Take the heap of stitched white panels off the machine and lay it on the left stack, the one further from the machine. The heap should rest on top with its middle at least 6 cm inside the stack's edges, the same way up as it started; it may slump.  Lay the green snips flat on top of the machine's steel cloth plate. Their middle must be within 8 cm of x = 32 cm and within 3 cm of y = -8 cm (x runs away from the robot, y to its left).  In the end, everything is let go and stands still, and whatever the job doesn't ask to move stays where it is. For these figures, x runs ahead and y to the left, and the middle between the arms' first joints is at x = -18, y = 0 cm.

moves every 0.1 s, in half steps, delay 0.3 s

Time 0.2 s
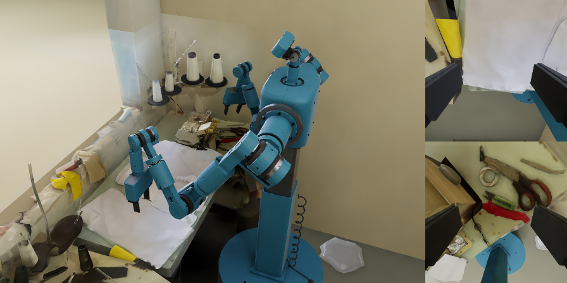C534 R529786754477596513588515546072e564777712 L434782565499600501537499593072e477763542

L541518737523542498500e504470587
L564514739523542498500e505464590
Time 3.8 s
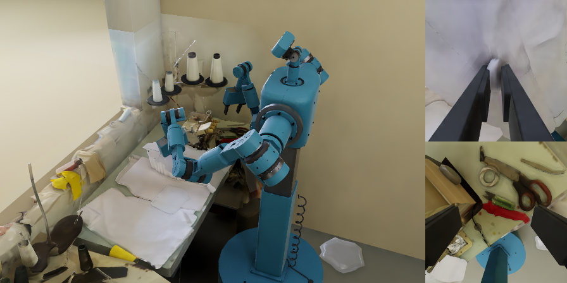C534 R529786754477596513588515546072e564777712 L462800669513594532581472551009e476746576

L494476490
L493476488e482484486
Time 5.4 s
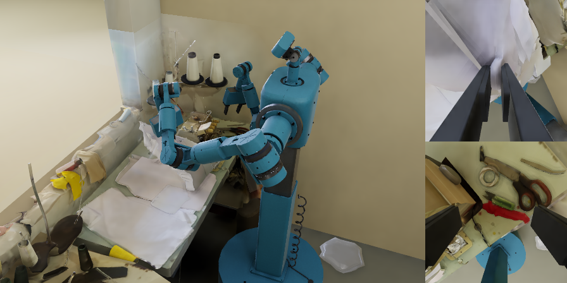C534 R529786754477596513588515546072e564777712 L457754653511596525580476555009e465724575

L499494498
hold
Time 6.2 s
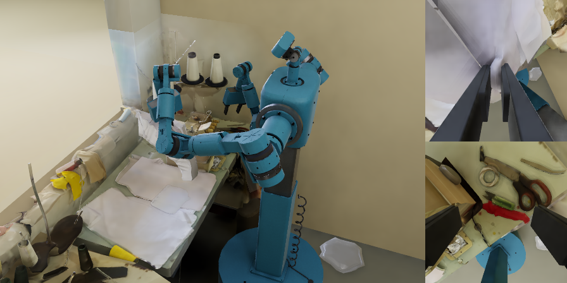C534 R529786754477596513588515546072e564777712 L457742647510597524581478555009e463718574

L479538244467502483492e469548355
L486528235467504487492e479542347
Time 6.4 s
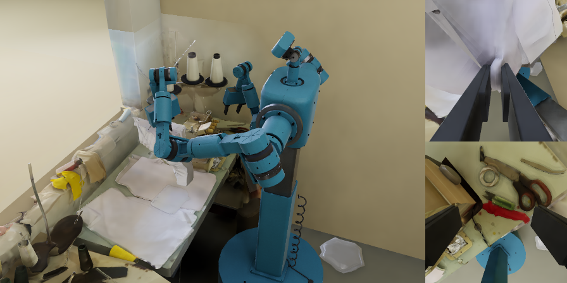C534 R529786754477596513588515546072e564777712 L455745630516598516580478557009e460721565

L494516255467506492492e490530360
L499504305473506496492e499518389
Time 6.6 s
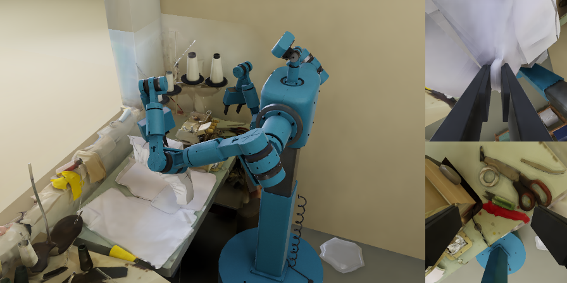C534 R529786754477596513588515546072e564777712 L453749602523597503579480558009e457726550

L499500382485502500492e503510430
L500500457e502504473
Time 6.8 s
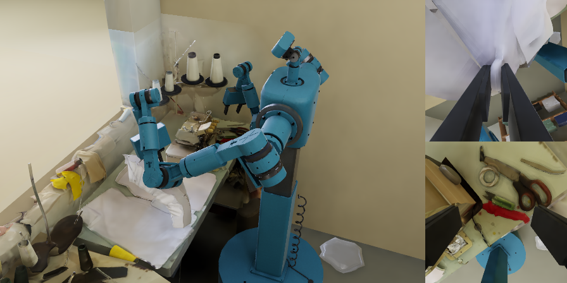C534 R529786754477596513588515546072e564777712 L453751581525596492580484558009e455729539

L500500494
hold
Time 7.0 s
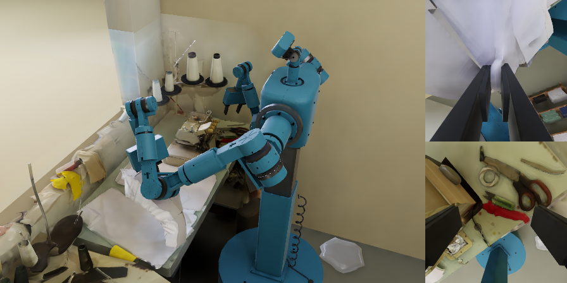C534 R529786754477596513588515546072e564777712 L453751560526595483581489558009e455731528

hold
hold
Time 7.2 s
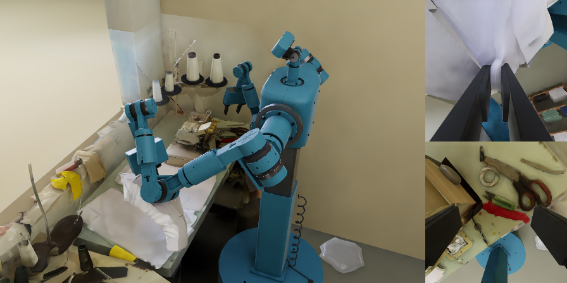C534 R529786754477596513588515546072e564777712 L453751559526595482581489558009e455731526

hold
L494510511501500497492e500500500
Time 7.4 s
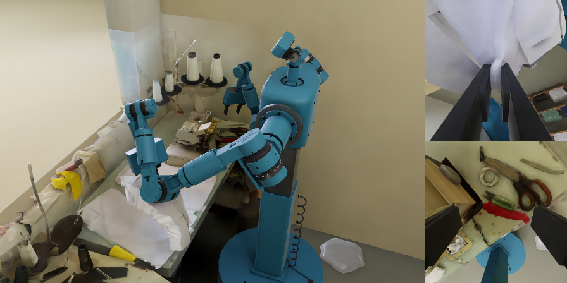C534 R529786754477596513588515546072e564777712 L453751559526595482581489558009e455731526

L475536540506496498492e500500500
L447570562509494501492e498500501
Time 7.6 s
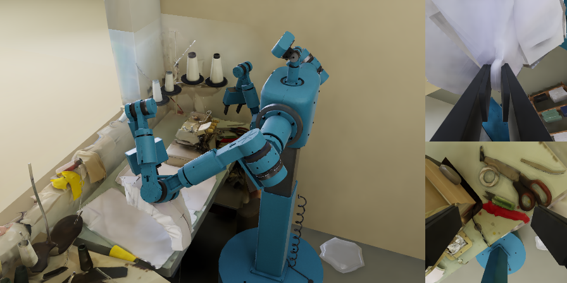C534 R529786754477596513588515546072e564777712 L453751559526595482581489558009e455731526

L414596561507496508492e498500501
L394606542502500516492e499500503
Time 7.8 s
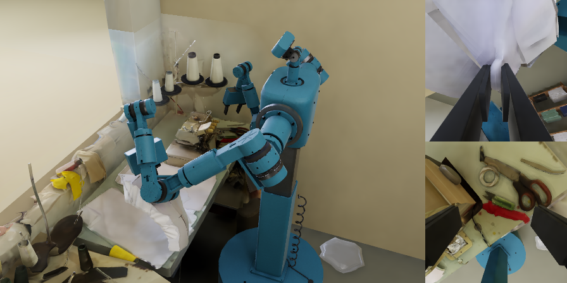C534 R529786754477596513588515546072e564777712 L450754564527595485580486559009e455731526

L399594516497504520492e499500503
L434560500495504515492e501500502
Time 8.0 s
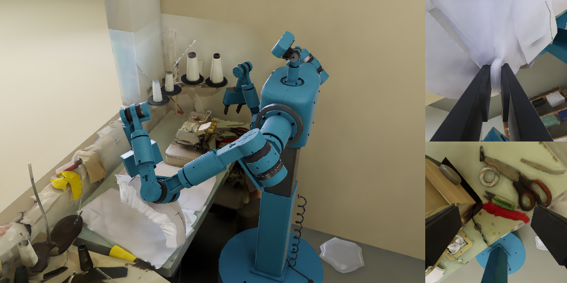C534 R529786754477596513588515546072e564777712 L441765572524596490579486559009e455731527

L474522495496502506492e500500500
L497502499
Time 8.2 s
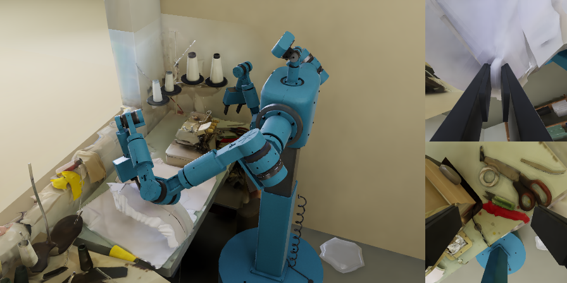C534 R529786754477596513588515546072e564777712 L429776574516598489581493558009e455731527

L500500500
hold
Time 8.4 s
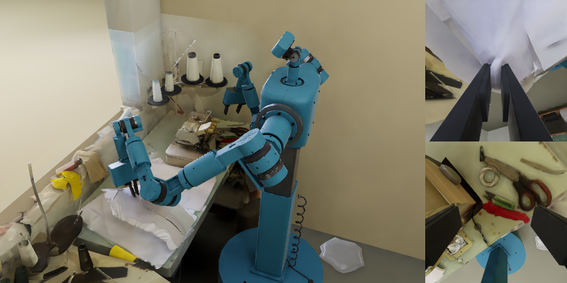C534 R529786754477596513588515546072e564777712 L426779573514598487582496558009e455731527

hold
L494512507503500501492e502506499
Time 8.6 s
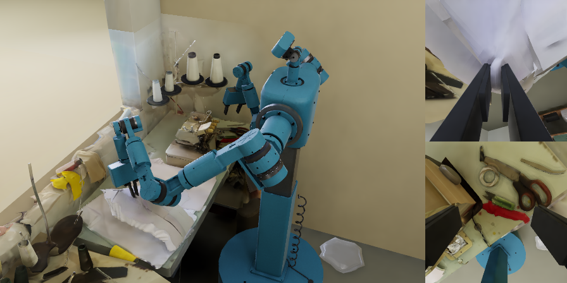C534 R529786754477596513588515546072e564777712 L426779573514598487582496558009e455731527

L476540520509498507492e507518495
L459570531514498514492e514532492
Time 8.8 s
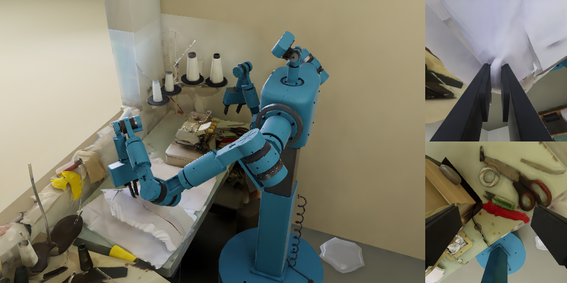C534 R529786754477596513588515546072e564777712 L426779573514598487582496558009e455732527

L452582532515498516492e516538492
L456572526512500515492e517536493
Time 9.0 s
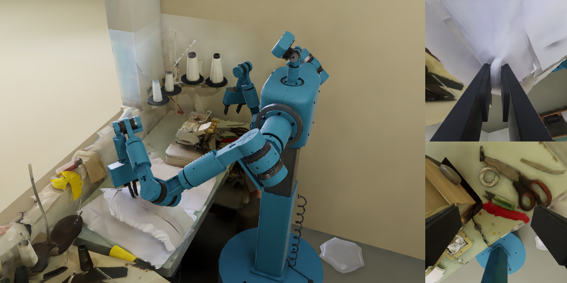C534 R529786754477596513588515546072e564777712 L423782576511599491582496558009e456733526

L473548513508502510492e511524496
L491520504e505510496
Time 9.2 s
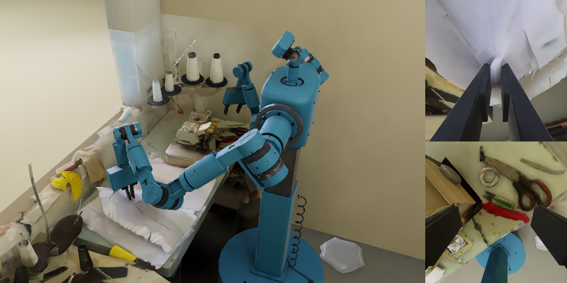C534 R529786754477596513588515546072e564777712 L417791580504600497581498558009e457737526

L498504501
hold
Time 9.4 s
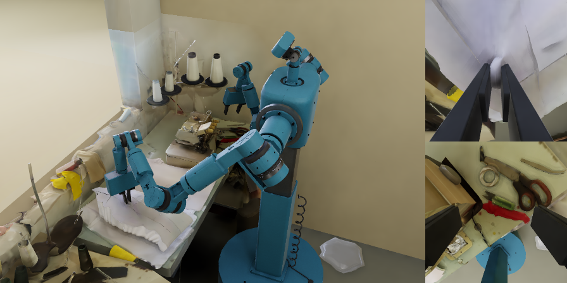C534 R529786754477596513588515546072e564777712 L414797582500600500582500558009e458740525

hold
hold
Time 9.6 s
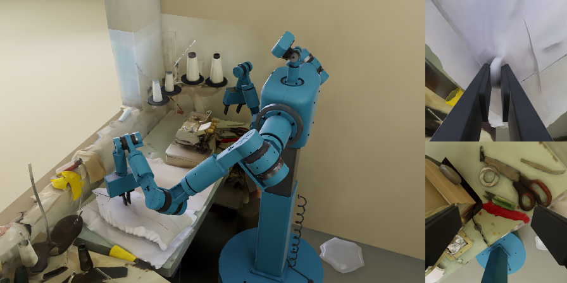C534 R529786754477596513588515546072e564777712 L414797582500600501582500557009e459740525

hold
L500500500500500500522
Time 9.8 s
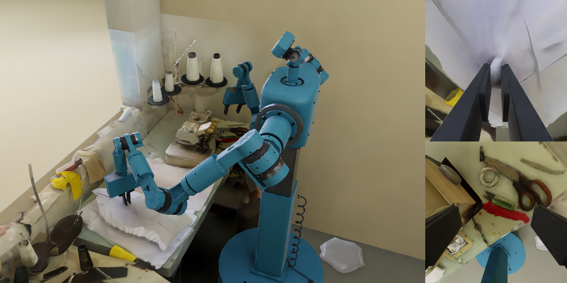C534 R529786754477596513588515546072e564777712 L414797582500600501582500557009e459740525

L499500498500500500522
L501500497500500500513
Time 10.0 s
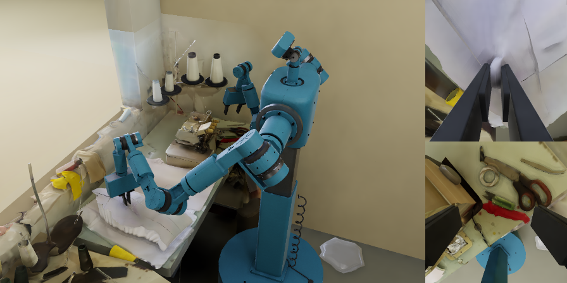C534 R529786754477596513588515546072e564777712 L414797582500600501582500557009e459740525

L500500500
hold
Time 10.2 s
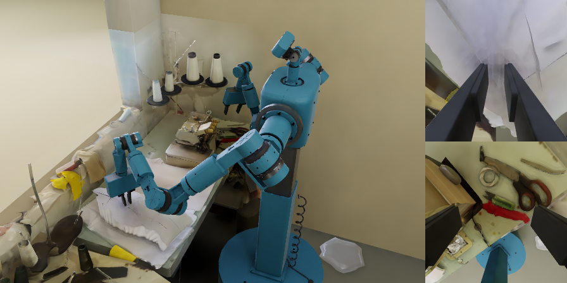C534 R529786754477596513588515546072e564777712 L414797582500600501582500557023e459740525

hold
L500488500
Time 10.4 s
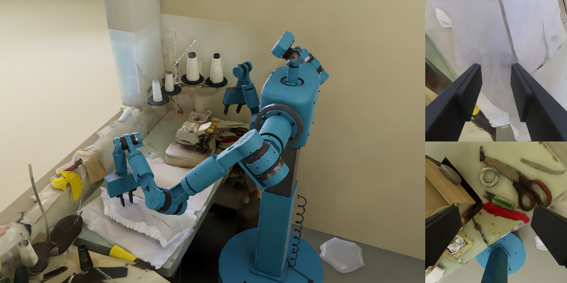C534 R529786754477596513588515546072e564777712 L414797582500600501582500557030e459740525

L500476500
L500472500
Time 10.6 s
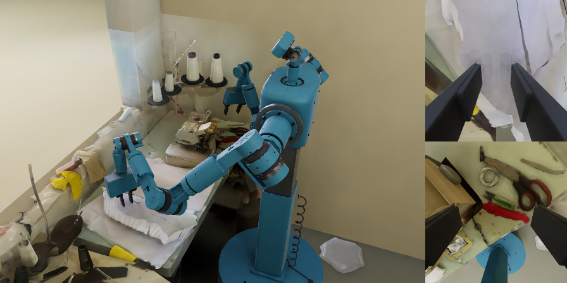C534 R529786754477596513588515546072e564777712 L414797582500600501582500557030e459740525

L500472500
L498472501
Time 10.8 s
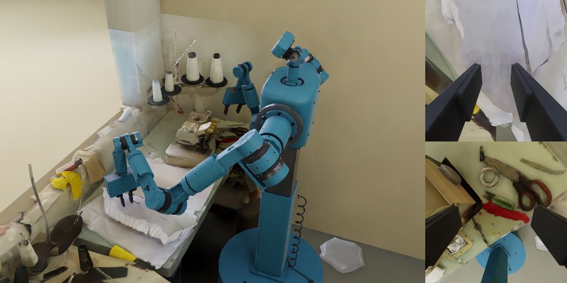C534 R529786754477596513588515546072e564777712 L414795581501600500582499557030e458739525

L498474501
L498474501
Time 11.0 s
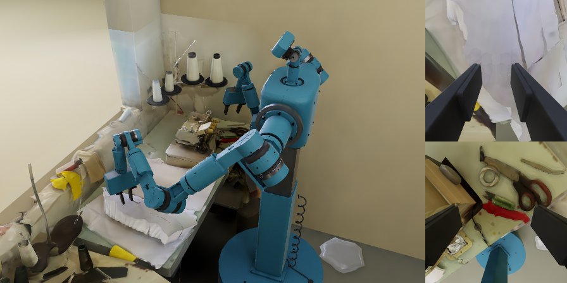C534 R529786754477596513588515546072e564777712 L414792581501600500582499557030e458738525

L498472501
L500472500
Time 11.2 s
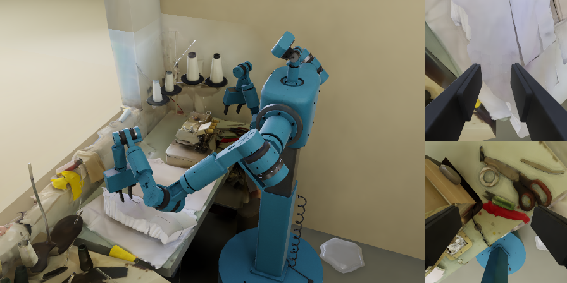C534 R529786754477596513588515546072e564777712 L414790581500600500582500557030e457737525

L500472500
L498472501
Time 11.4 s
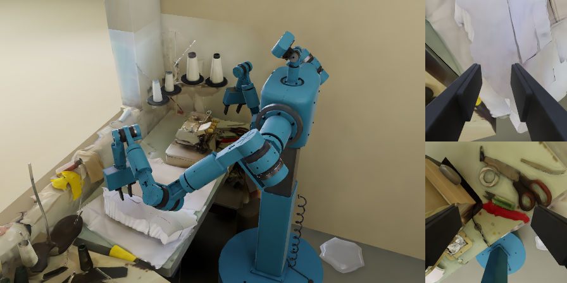C534 R529786754477596513588515546072e564777712 L414787581501600500582500557030e457736525

L498474501
L498486501
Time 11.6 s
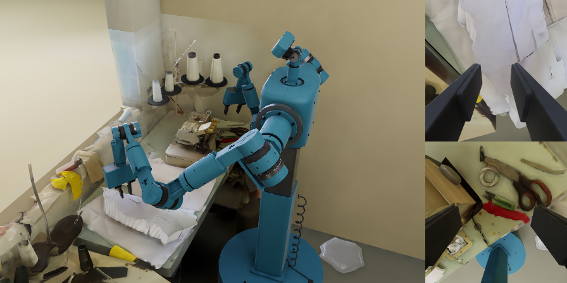C534 R529786754477596513588515546072e564777712 L414784581501600500582500557030e456734526

hold
hold
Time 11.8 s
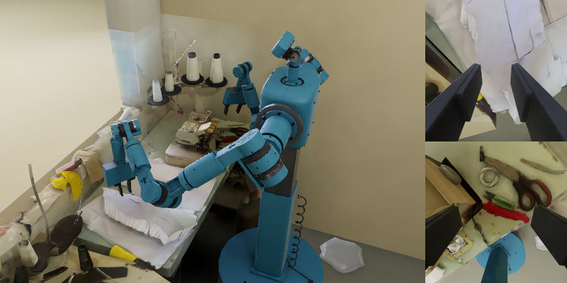C534 R529786754477596513588515546072e564777712 L414781581500600500582500557030e455733526

hold
Re500500500
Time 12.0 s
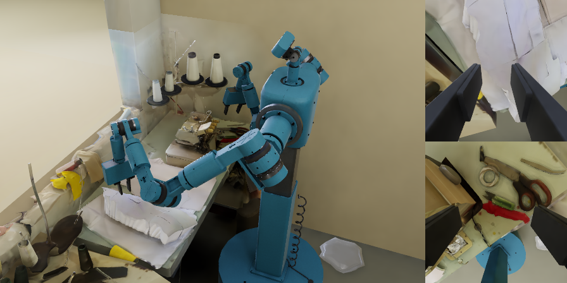C534 R529786754477596513588515546072e564777712 L414780581500600500582500557030e455732526

R501502502498504501500e503502501
R499506503498510501500e507504502
R499510503497512503500e511508500
R501512504495516504500e514510503
